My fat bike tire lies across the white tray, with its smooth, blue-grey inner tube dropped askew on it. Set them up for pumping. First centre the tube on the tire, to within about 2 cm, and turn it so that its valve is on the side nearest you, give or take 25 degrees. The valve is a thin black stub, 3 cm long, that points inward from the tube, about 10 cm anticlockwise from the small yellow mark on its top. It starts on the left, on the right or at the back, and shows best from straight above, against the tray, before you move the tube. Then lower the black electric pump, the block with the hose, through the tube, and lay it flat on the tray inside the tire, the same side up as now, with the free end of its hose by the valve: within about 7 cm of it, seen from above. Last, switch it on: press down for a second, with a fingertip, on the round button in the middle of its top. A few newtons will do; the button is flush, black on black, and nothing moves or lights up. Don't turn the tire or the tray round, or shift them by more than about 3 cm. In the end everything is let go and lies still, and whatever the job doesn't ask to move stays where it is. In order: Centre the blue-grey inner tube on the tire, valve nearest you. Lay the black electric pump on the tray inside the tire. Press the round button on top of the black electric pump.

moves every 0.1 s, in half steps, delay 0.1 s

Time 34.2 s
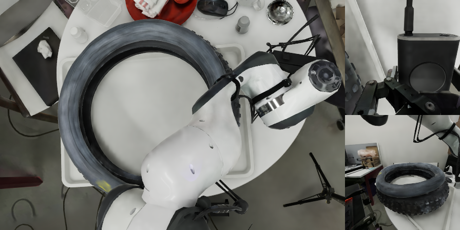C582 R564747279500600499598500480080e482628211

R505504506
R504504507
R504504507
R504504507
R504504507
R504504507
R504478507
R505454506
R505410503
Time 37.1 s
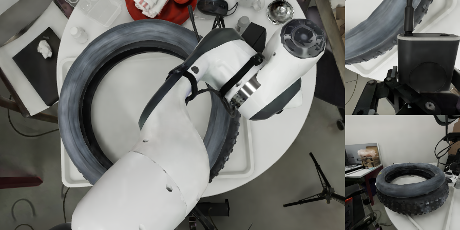C582 R541707285501600498554501584080e470597200

R435492499504444502490
R435490499504444502490
R435490499504444502490
R435490499504444502490
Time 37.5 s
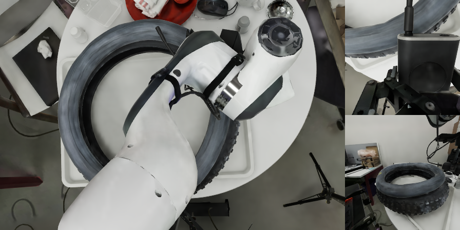C582 R532707286501600498528502596080e468594198

R435490499504444502490
R435490499504444502490
R435492499504444502490
R435492499504444502490
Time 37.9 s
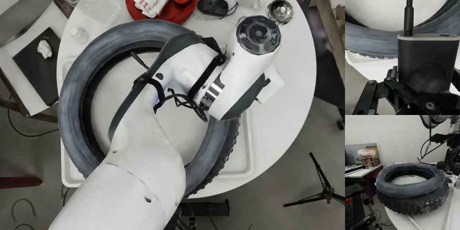C582 R524707288500600498500502600080e466592196

R435492499504444502490
R436492498504444502490
R438490499504444502490
R438490499503444500490
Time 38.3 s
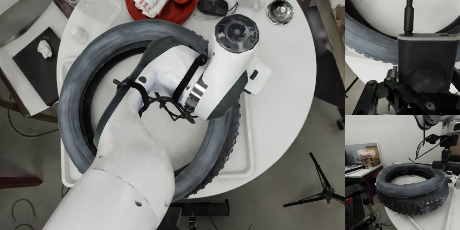C582 R515707289500600498472501596080e465590194

R438490499503444500490
R438490499503444500490
R436492500504444502490
R438492499504444502490
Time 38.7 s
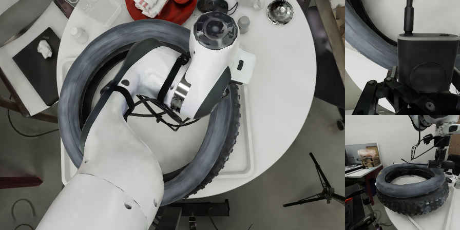C582 R507707290500600498446502584080e464588193

R439492500506444500490
R441492499506444500490
R439492500504444499490
R438492499503444500490
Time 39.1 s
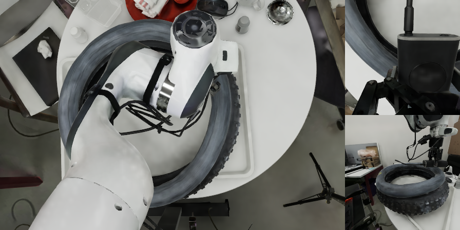C582 R498707291500600498425501566080e463587192

R438490499503444500490
R439492500503444500490
R441492499504444502490
R441492499504442502490
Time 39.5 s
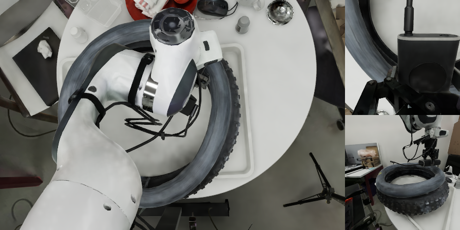C582 R490707292500600498409501542080e462586191

R442492501504442502490
R442492501503444500490
R440492502503444500490
R435492504506444500490
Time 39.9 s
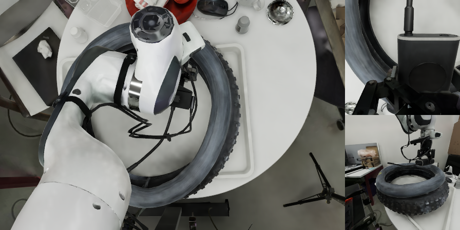C582 R481707293500600497401500514080e461586191

R427492505504444502490
R420504509504452502490
R414516509503460500490
R417526512504468499490
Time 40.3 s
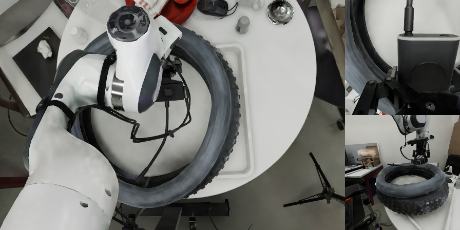C582 R470708294499600497401499489080e460586191

R438552512504480499490
R460578512504488499490
R478598511503494497490
R491580511
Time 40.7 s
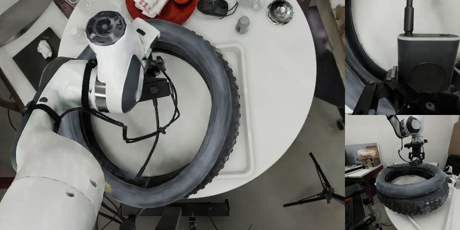C582 R462715294500600497402499480080e457589193

R494582511
R493582514
R493588517
R493572517505502503490
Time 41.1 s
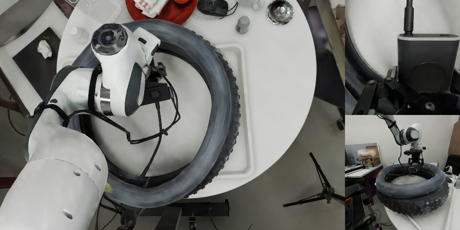C582 R462727293502600497402501479080e456595197

R498578515504502504490
R502582514504502504490
R505592514504502504490
R503576513504502504490
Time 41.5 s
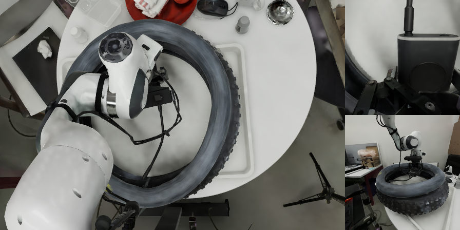C582 R463739293502600497402501480080e456601202

R503580513504502504490
R503580513504502504490
R503578513507502505490
R503568513505502503490
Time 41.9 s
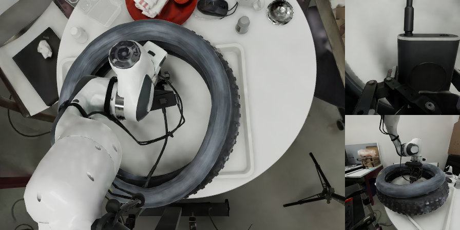C582 R464750292502600497402501480080e456608205

R502560511504502504490
R498550513504502504490
R496542514504502504490
R495536515504502504490
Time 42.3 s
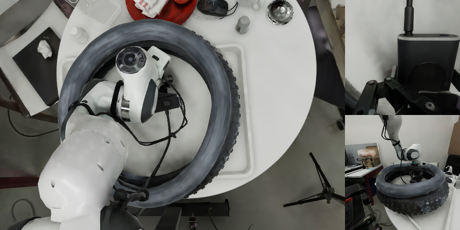C582 R466757292502600497402501480080e457613208

R495528512504502504490
R494524511504502504490
R494524511504502504490
R494524511504502504490
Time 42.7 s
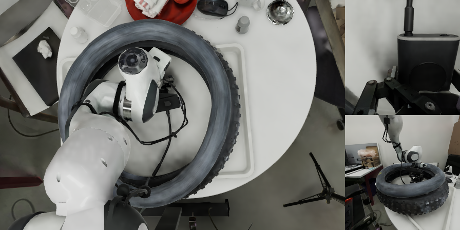C582 R466761292502600497402501480080e457616209

R494526511505502503490
R494526511505502503490
R494520508504502504490
R494516508504502504490
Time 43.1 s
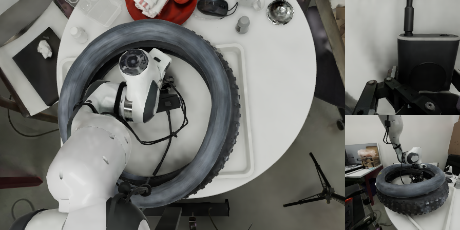C582 R466763293502600497402501479080e457617210

R494510508504502504490
R494510508504502504490
R493510507504502504490
R493510507504502504490
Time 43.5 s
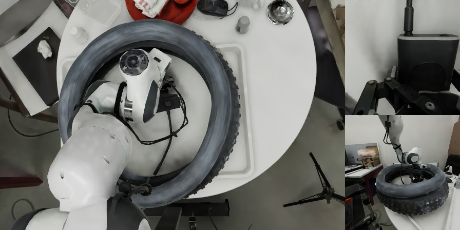C582 R466763293501600498402501479080e457618210

R496510504
R497508503
R499508501
R499508501
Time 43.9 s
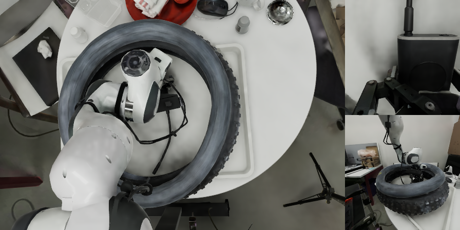C582 R465763294500600499402500480080e458618210

R499508499
R499508499
R499508499
R499506499
R499508499
R499506499
R499506499
R499506499500500500514
R499506499
R499506499
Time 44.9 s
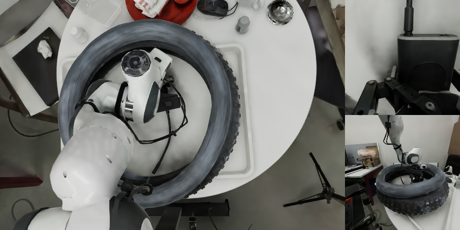C582 R465764294500600499402499480083e458619210

R500506497
R503498497
R503490500
R503486500
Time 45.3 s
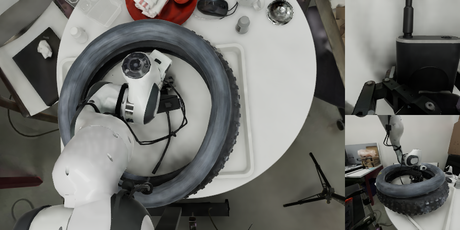C582 R465766294500600500402500480083e458620211

R503488497
R503490495
R502490493
R502474493
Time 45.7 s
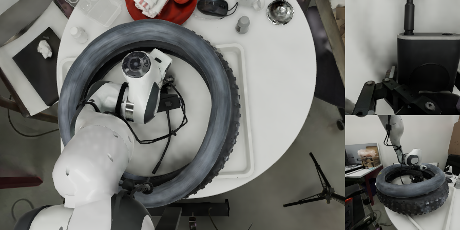C582 R465765295500600500402500480083e458619210

R501458492
R501436489
R501420483
R503420473
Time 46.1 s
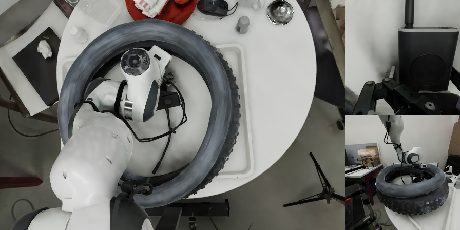C582 R465759297499600502402499481083e458616209

R506426465493500498500
R505452463495498497460
R504474465495498497460
R502490469495498497460
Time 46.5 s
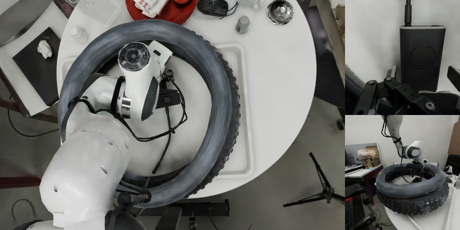C582 R465750296498600502402498481071e459609207

R502498475493498495460
R501500477496498496460
R501500480496498496460
R501498483496498496460
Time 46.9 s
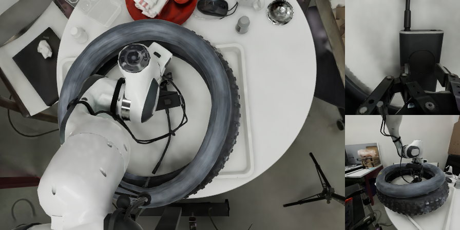C582 R465751294498600500402498481035e458608206

R502496490497498497465
R502494496499500499474
R501496499499500499483
R503498500500502500492
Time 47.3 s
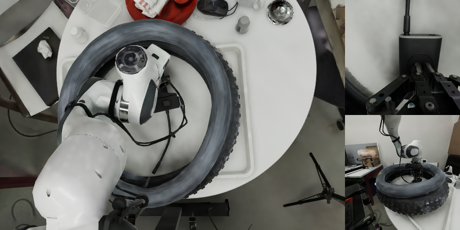C582 R465750292499600499402499479000e458607206

hold
hold
hold
hold
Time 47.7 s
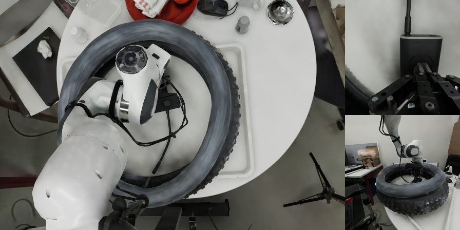C582 R466750292500600499402499480000e458607205

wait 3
R499510501
R499518501
R500518503
R498522504
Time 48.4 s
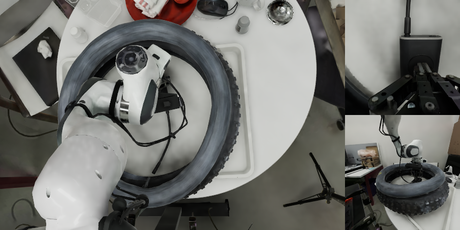C582 R466750292500600499402499481000e458607205

R498526507
R498526507
R498526510
R498524513
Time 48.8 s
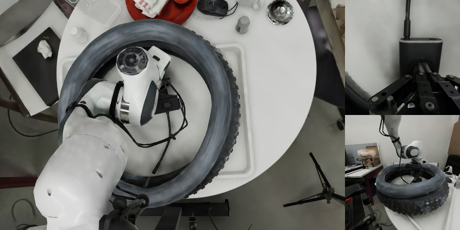C582 R466752291500600498402499480000e458608206

R498522515
R499518517
R499516520
R499514520
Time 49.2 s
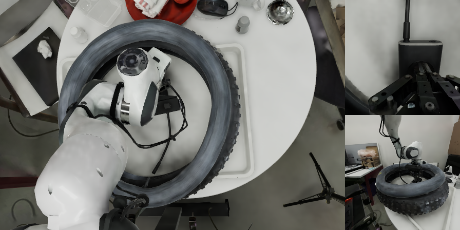C582 R465753290500600497402499480000e458608206

R499514520
R499518520
R500522518
R499522514
R499522511
R501522510
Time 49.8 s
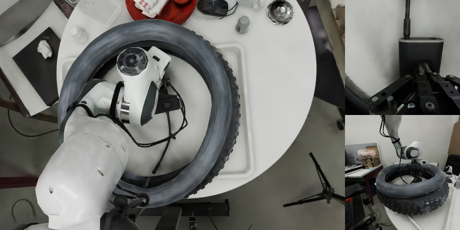C582 R465753291500600498402499480000e458609206

R501522510
R501522510
R499522508
R500522506
R500522506
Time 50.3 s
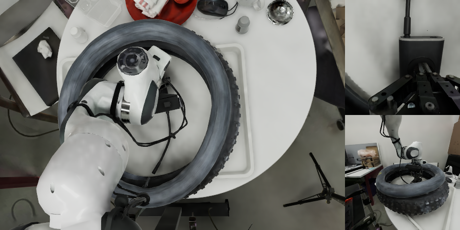C582 R465753292499600499402499480000e458609206

R501522504
R500522503
R500522503
R500522503
R500522503
R500522503
R500522503
R500500503
R500478503
R500438500500500500521
R499398499500500500521
R498358489499500499540
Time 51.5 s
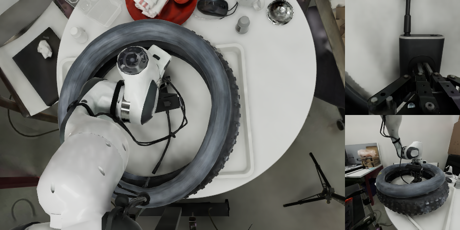C582 R465750294499600500402499481012e458607205

R497332473496500498540
R497362460493500498540
R494362442486500496540
R493364429480500496540
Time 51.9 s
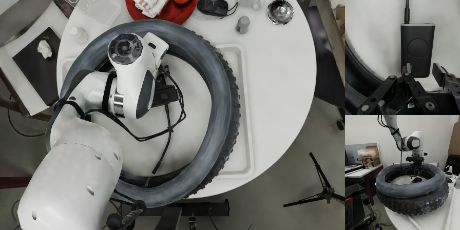C582 R465732296499600501402499481045e458598200

R491354417476500494538
R487344413473500494529
R492376424480500496521
R491378420479500497512
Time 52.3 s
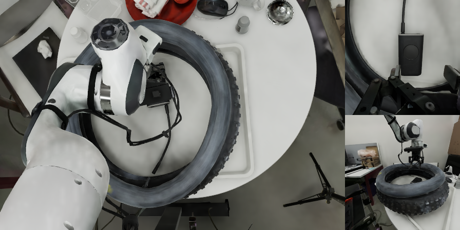C582 R463715290501600492402500480079e458589193

R492376416478500496500
R491364409473500494500
R489350409473500494500
R486342411476500494500
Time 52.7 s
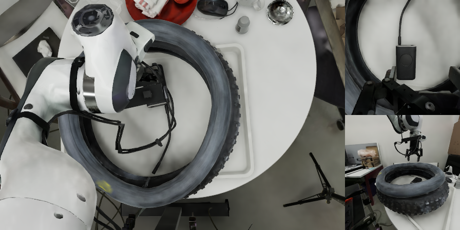C582 R461700282503598482402499480083e458582185

R487344416476500494500
R490364426482500495500
R493384434486500496500
R497422449490500498500
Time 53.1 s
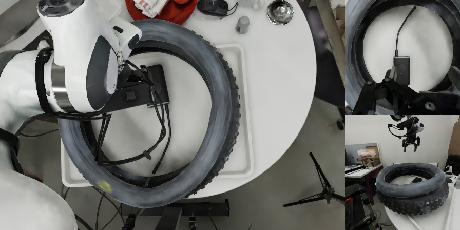C582 R459681274504597475402499480083e459576178

R501450459492500497500
R505470466493500498500
R505480469493500498500
R503480470493500498500
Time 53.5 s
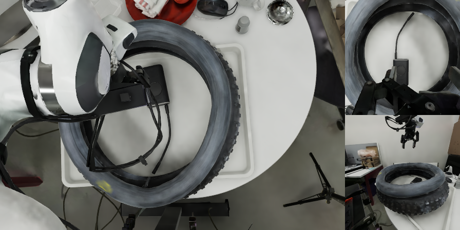C582 R458677273504596474402499480083e460574176

R503480470493500498500
R503480476
R501482483
R501488489
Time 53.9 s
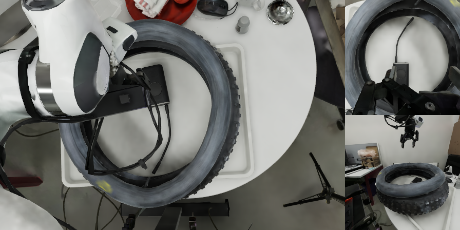C582 R459676270505596471402500480083e459574175

R499496493
R499502496
R500506497
R500506500
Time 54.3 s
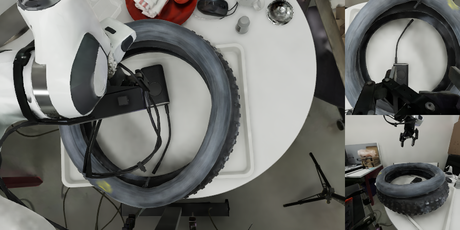C582 R459674269505596471402499480083e460573174

R500504500
hold
R500502506
R500500506
R500500506
R500500506
R500500506
R500500506
R500500506
R498500504
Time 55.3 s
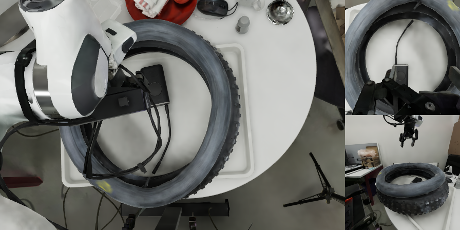C582 R459675269505595471402499480083e460573174

R500500503
hold
hold
hold
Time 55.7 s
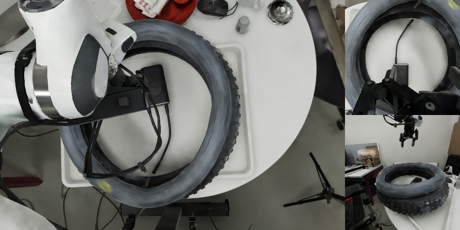C582 R459675269505596471402500480083e460573174

hold
hold
hold
hold
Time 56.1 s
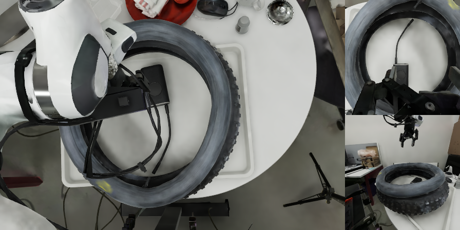C582 R459675269505596471402500480083e460573174

done
